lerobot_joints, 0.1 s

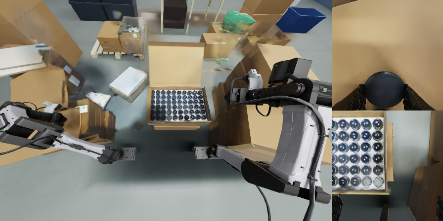R joints -13 78 98 -85 -7 -11, 273 -353 334, 43 3 -90, -1 -100 -4, 94. L joints 62 138 123 -70 4 60, 237 737 86, 10 4 -99, 2 -100 -4, 39. Camera 57 -1 752, 34 -1 -94, -2 -100 1
{"right_j1.pos": -13.5, "right_j2.pos": 77.9, "right_j3.pos": 98.2, "right_j4.pos": -85.4, "right_j5.pos": -6.9, "right_j6.pos": -11.3, "right_grip.pos": 100, "left_j1.pos": 62.0, "left_j2.pos": 137.8, "left_j3.pos": 123.1, "left_j4.pos": -70.3, "left_j5.pos": 3.8, "left_j6.pos": 60.4, "left_grip.pos": 41}

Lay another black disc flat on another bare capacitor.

{"right_j1.pos": -13.5, "right_j2.pos": 77.9, "right_j3.pos": 98.2, "right_j4.pos": -85.4, "right_j5.pos": -6.9, "right_j6.pos": -11.3, "right_grip.pos": 100, "left_j1.pos": 61.9, "left_j2.pos": 136.3, "left_j3.pos": 124.9, "left_j4.pos": -72.9, "left_j5.pos": 4.0, "left_j6.pos": 60.7, "left_grip.pos": 37}
